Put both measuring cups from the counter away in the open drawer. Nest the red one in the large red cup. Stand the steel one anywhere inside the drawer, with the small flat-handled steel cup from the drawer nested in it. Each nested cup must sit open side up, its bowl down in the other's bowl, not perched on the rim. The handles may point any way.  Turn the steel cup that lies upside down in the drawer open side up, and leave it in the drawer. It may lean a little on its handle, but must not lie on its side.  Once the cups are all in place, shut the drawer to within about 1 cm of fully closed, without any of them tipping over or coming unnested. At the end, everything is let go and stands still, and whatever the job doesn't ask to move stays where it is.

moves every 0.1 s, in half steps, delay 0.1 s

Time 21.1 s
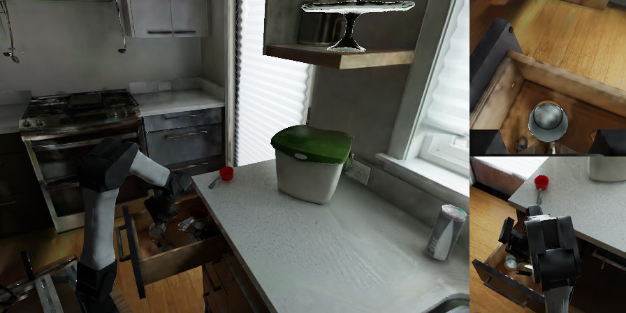C526 R431673453455579540568502573032

R547494446468534477500
R542506444468532479500
R537508445470530481500
R531508451475526486500
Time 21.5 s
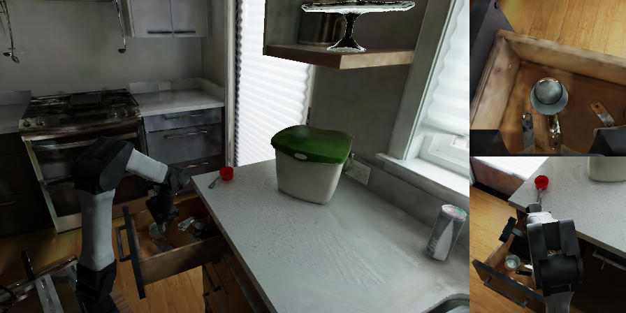C526 R435673446467589531576506565032

R525510454477524488500
R529508451477526488500
R529508445473526487500
R531506447475526488500
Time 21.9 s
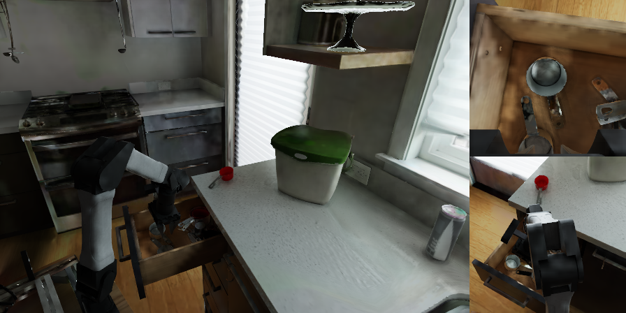C526 R439674440476594523582507557032

R524506462483520490500
R521504468485520491500
R519504468485518492500
R517504467485518492500
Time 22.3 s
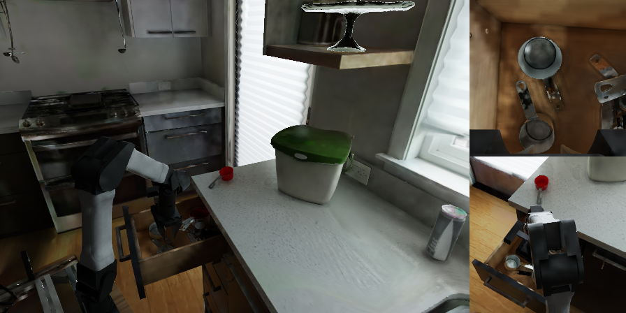C526 R442674436482597517586507550032

R519506470487516493500
R517506473487516493500
R517506471486516495500
R515506473486516495500
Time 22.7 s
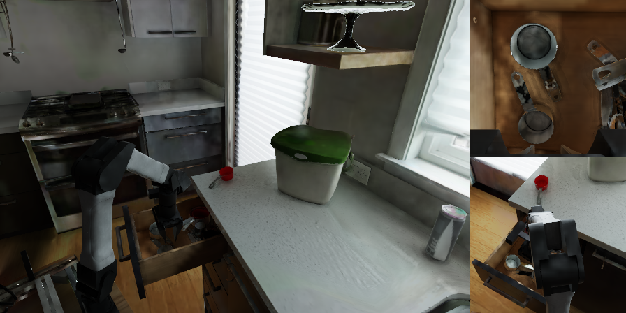C526 R444674433487598512589506546032

R512506479490512497500
R509508485492510497500
R507508489494508499500
R505508488496508502500
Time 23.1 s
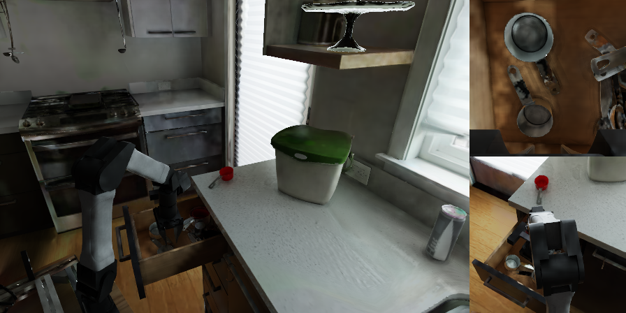C526 R445674431489599510590505543032

R503508490496508502500
R503508490496508502500
R501508490496506502500
R501506492
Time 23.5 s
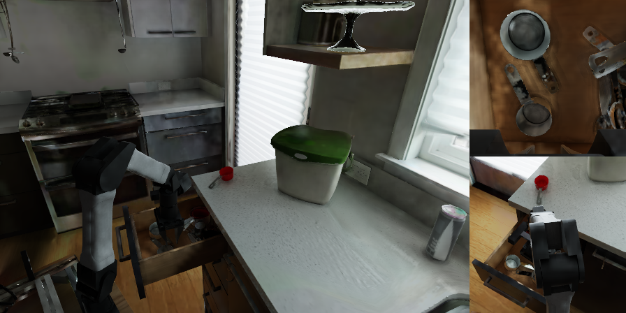C526 R445674431490599509591506541032

R501504494
R498502496
R498502498
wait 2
R497518508502502502500
R498536520504506504500
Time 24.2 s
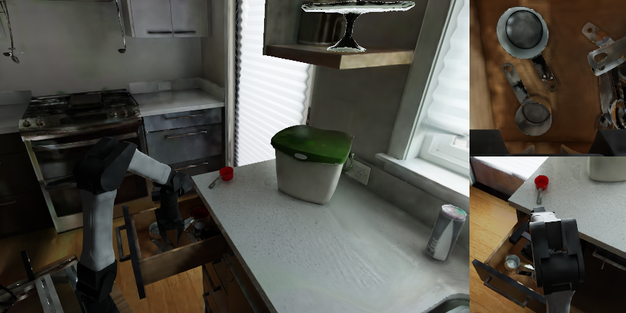C526 R446675430489599509592506539032

R494546520501506508500
R491548515501506510500
R489540513501504510500
R489536511501502508500
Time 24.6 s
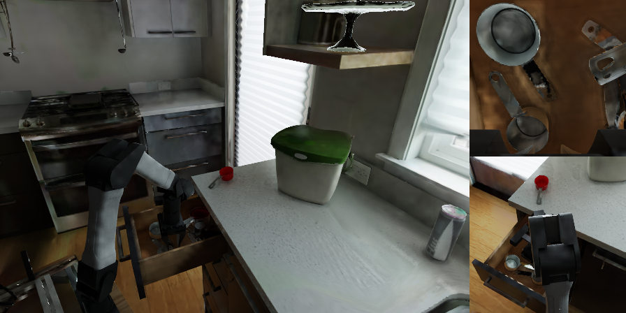C526 R446682432488599508593508537032

R489522505499502508500
R491510505
R493502507
R493500509
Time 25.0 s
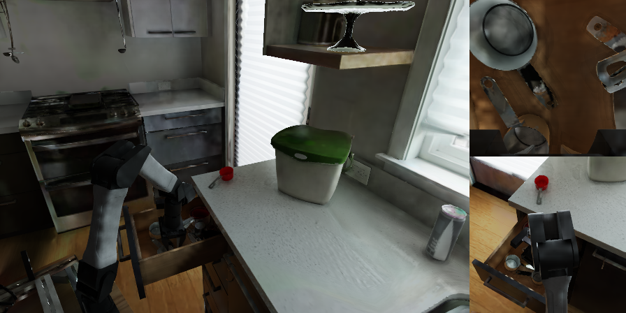C526 R445686432486599506593511536032

R495500510
R495500508
R497500508
R499498506
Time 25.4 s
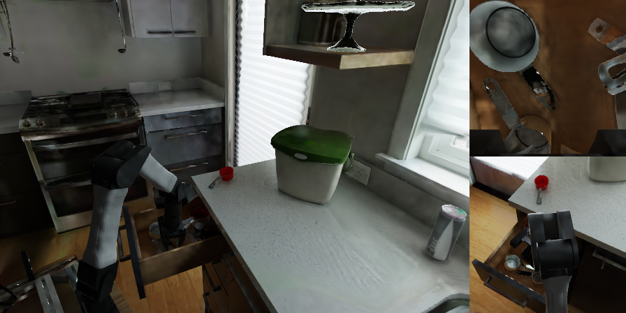C526 R444686432484599507593512535032

R501498506502500498493
R502498504502500498493
R502498504502500498487
R500498502502500500487
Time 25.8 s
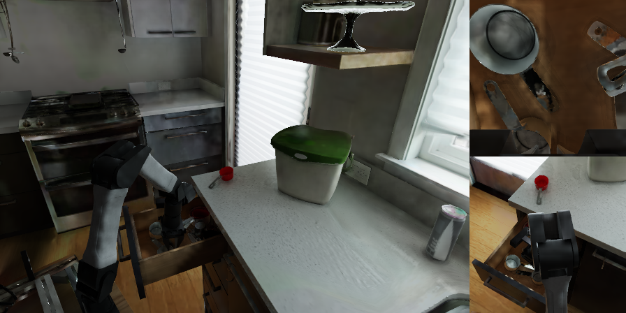C526 R444686433484598508593512535021

R500498500500498500489
R500498500500498500495
R500498500500500500494
hold
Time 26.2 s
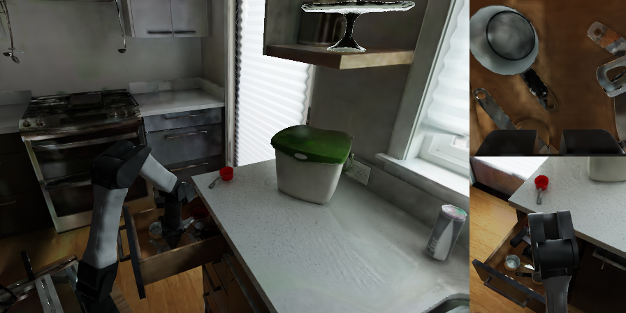C526 R444686433484598508593512535001

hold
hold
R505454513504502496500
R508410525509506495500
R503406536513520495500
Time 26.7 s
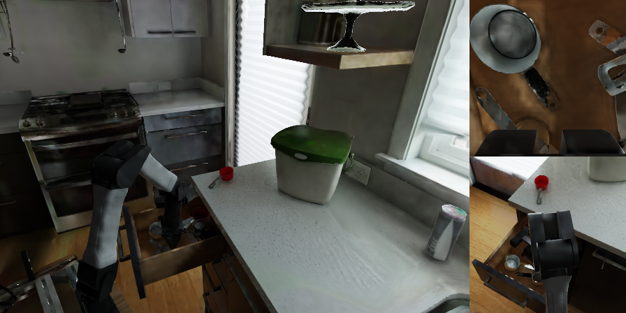C526 R444684432483598506593514535001

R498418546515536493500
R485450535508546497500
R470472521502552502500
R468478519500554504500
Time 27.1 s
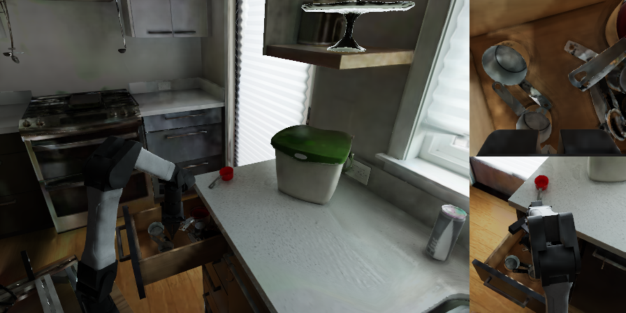C526 R443675438486598512597511520000

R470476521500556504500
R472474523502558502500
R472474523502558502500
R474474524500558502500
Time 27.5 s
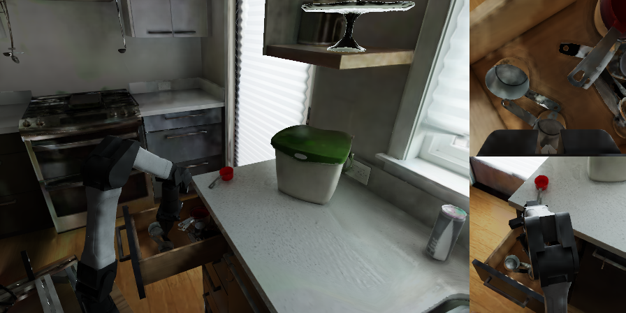C526 R438673439486598513599515494000

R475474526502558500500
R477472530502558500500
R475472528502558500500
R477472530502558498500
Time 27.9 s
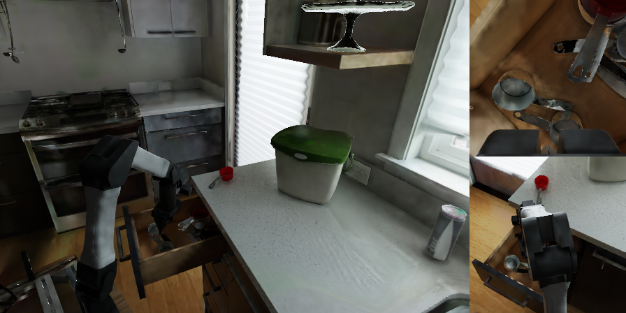C526 R433673442487598513593517467000

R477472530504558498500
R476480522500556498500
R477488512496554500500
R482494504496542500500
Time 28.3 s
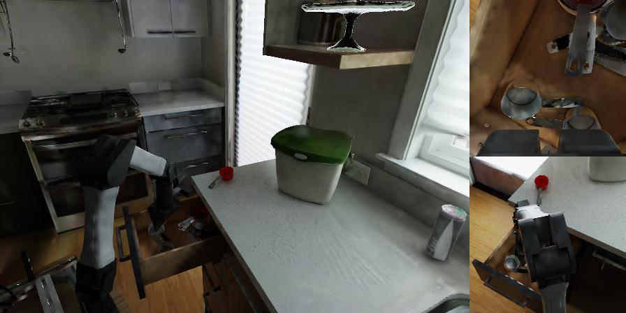C526 R428672444489598513581517444000

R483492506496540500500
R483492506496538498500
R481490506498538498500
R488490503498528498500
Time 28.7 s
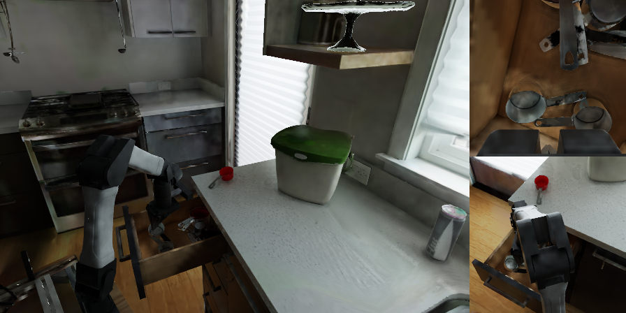C526 R425671446490599513569516429000

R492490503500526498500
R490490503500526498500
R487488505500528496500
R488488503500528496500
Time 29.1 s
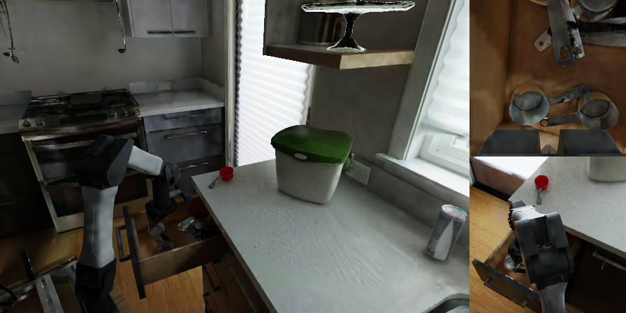C526 R423671447491599512559515420000

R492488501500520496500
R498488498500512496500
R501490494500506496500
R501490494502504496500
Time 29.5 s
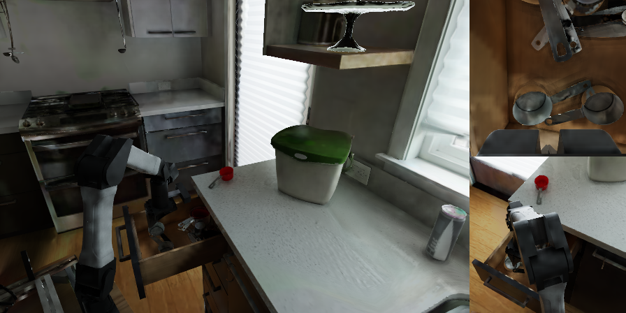C526 R422671448492599512551514415000

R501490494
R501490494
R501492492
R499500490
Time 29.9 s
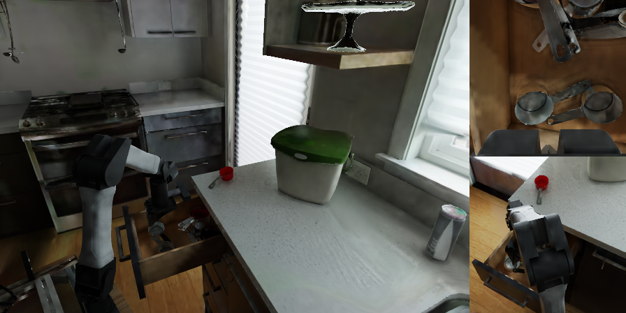C526 R422670449493599514550515415000

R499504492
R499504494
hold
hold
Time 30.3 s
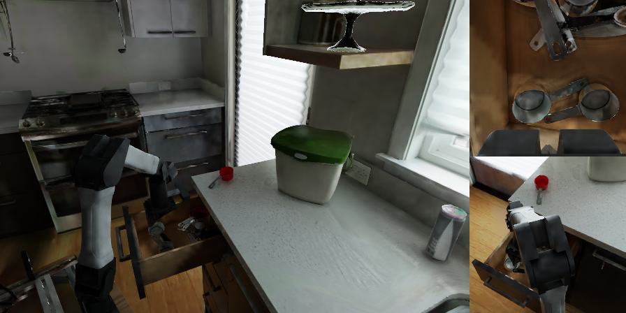C526 R422670448494599513550514415000

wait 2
R511504491500486498505
R524508480500470496505
R535512469500458496507
R541514466501450494507
R548514464501448494509
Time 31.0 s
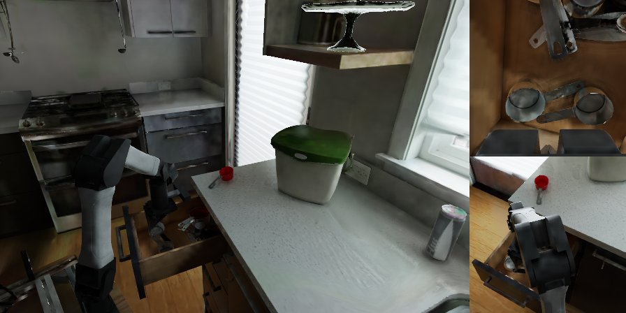C526 R424671445494599512560513421001

R546514464503444494507
R546514464503444494508
R546512464502444496505
R545510466502444496509
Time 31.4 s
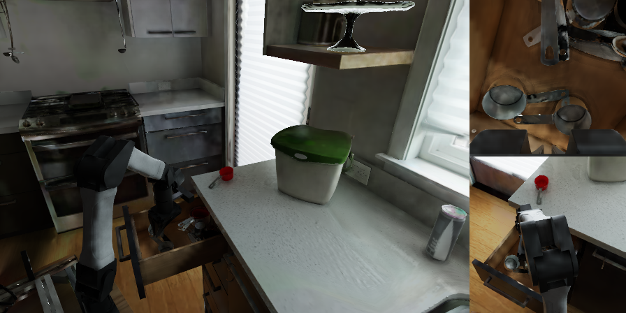C526 R430673439494599510578511438011

R545510468502442496506
R530508479502456498500
R528508481504460498506
R528508481504464498506
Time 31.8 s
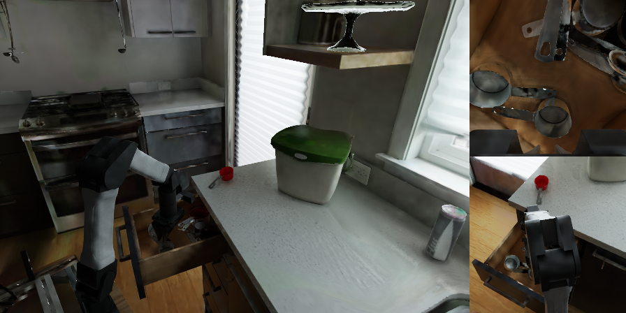C526 R436675434494599509590509458019

R528508479502466500500
R521504486502474500500
R519502490504476500506
R517504490502478500506
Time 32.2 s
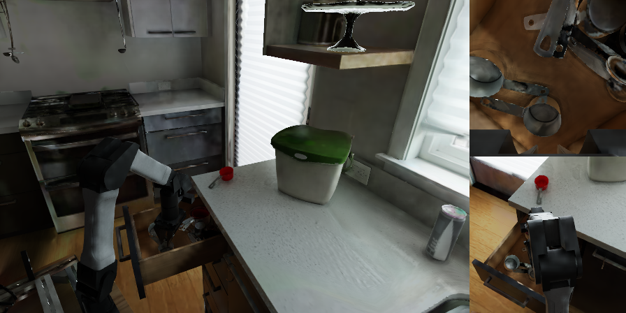C526 R439676431494599508595508470024

R519504490502478500500
R519504490502478500500
R519506488502478500500
R517506490502482500500
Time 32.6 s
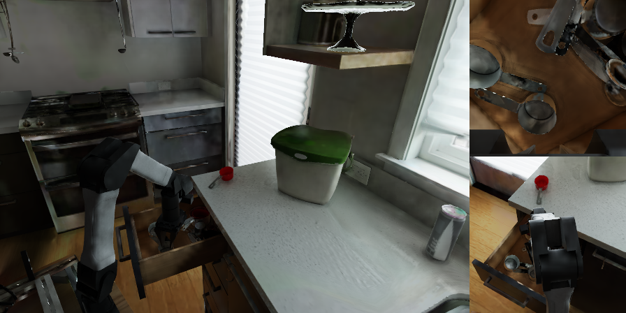C526 R441677430493600507598508480029

R513502493504486500500
R510500497504492502500
R508500501502494502500
R506500503
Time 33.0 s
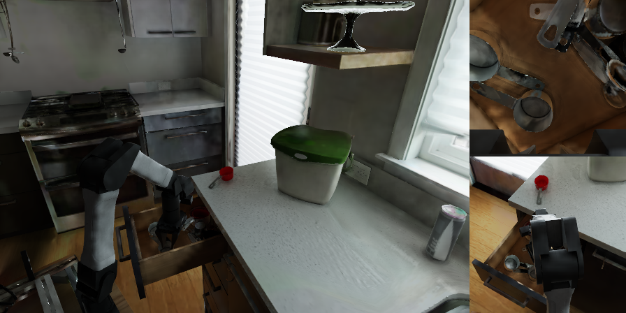C526 R442677428493600507599508485029

R504500502
R504500502
R504500502
R504500502
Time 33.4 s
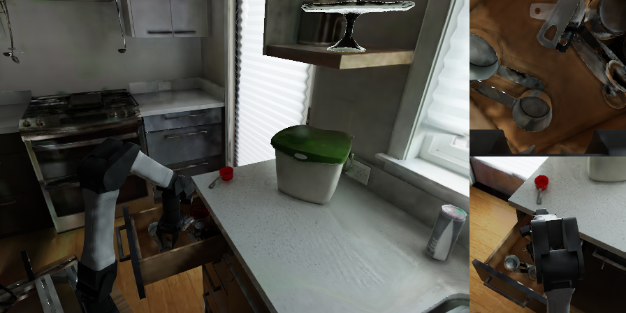C526 R443677428493599508599508486029

hold
hold
hold
R502500504
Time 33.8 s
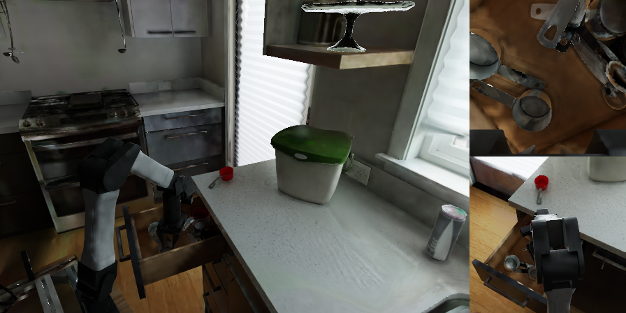C526 R443677428492599508599509487029

R502500504
R506510521506502499500
R509518533512502499500
R509522533512502499500
R502528522506502503500
R500530516
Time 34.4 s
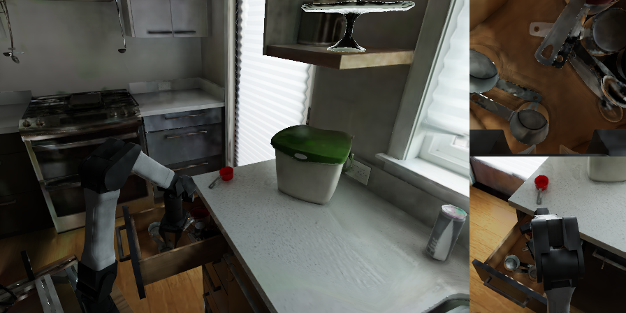C526 R445679433494599515599508488029

R499530514502504504500
R499524514
R499522510
R496524504
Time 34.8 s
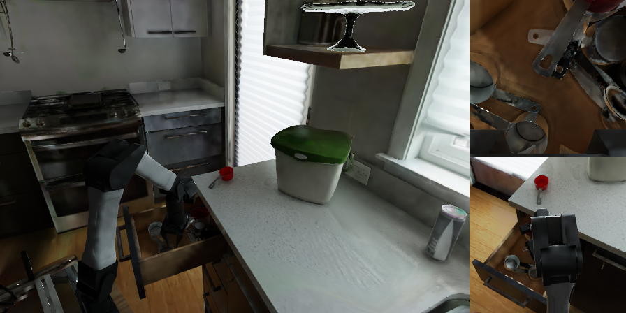C526 R445682435493598517599509488029

R496526502498504504500
R494528499495504506500
R492526497493504505500
R494520499496504504500
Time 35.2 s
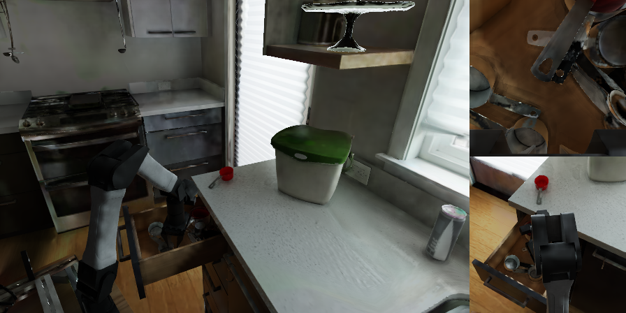C526 R445684435492598516599510488029

R498512502
R500508504
R498508504
R500508504
R498508502
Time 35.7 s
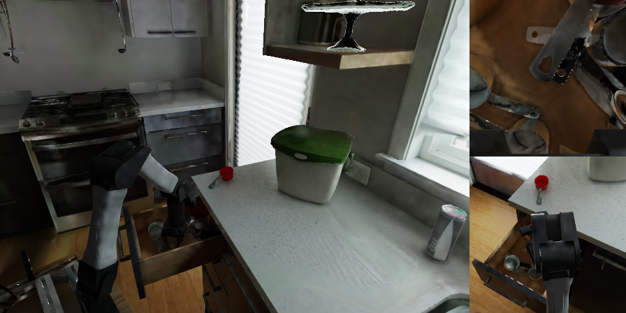C526 R444685435491598515599511487029

R498506500
hold
R498502500500500500491
R498500500500500500491
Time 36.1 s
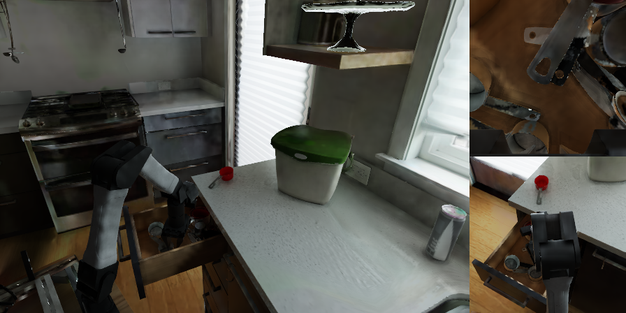C526 R444686436491598515598511486027

R498500498500498500484
R498500498500498500487
R498500498500498500489
hold
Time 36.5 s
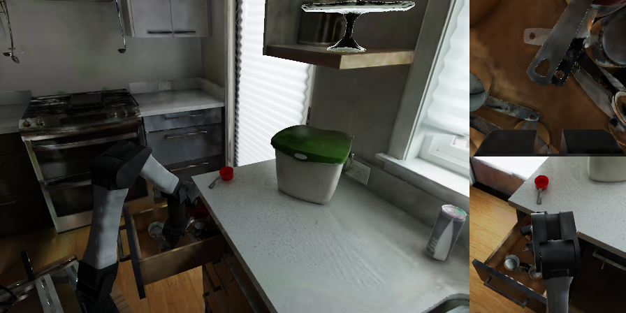C526 R444686436491598515598511486001

hold
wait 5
R505464509504500498500
R510426519508502497500
R507416527510518497500
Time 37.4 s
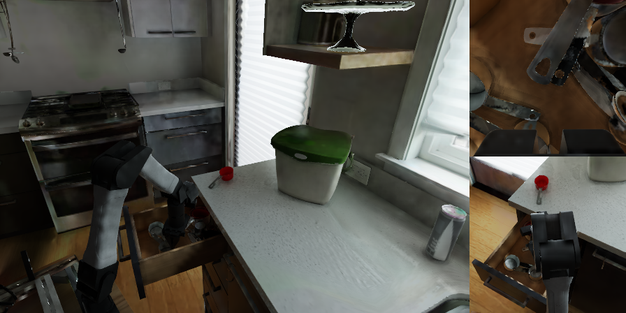C526 R444685434490599513598512486001

R510414543517534494500
R504432543514550497500
R495450530510558501500
R487468515504560504500
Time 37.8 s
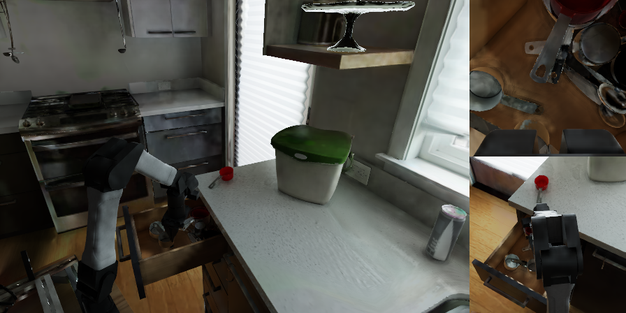C526 R444677438492598518595512473001

R482476504500562504500
R481478506500564504500
R481478506500564502500
R477480510502564502500
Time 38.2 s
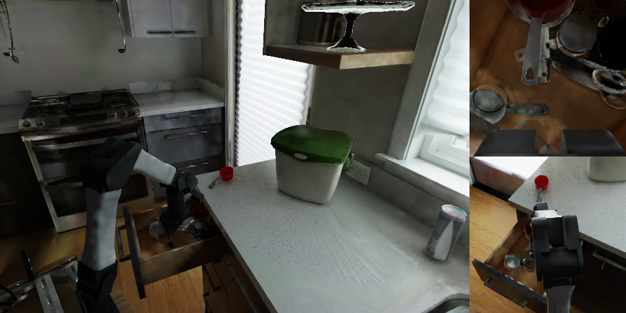C526 R441675439494598519583515447001

R475478514502564502500
R470478515502564502500
R470476517502564502500
R470476519502564502500
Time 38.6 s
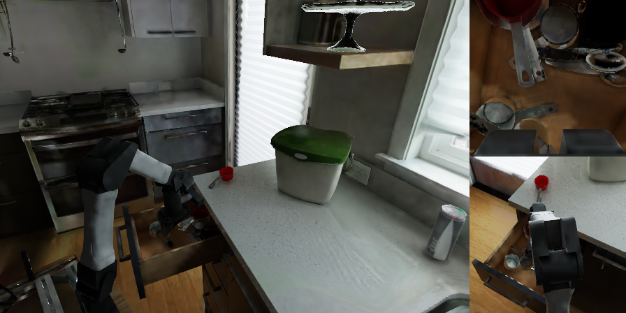C526 R437674441497598519565516425001

R470476521502566502500
R468476521502566502500
R466476519502566502500
R466476519502566504500
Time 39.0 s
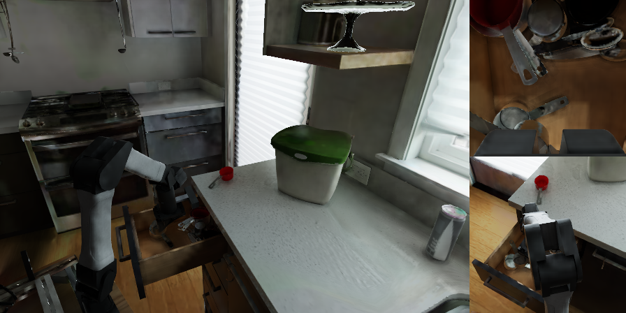C526 R431672445500598519541517410001

R464476519502566504500
R464482519498568504500
R464488517496568504500
R470486519498564502500
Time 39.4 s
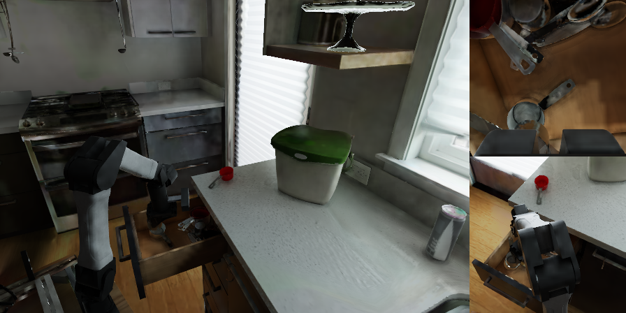C526 R424671448503599516513516402001

R478482522502558500500
R484480521502552498500
R494480518504538498500
R496478518504532496500
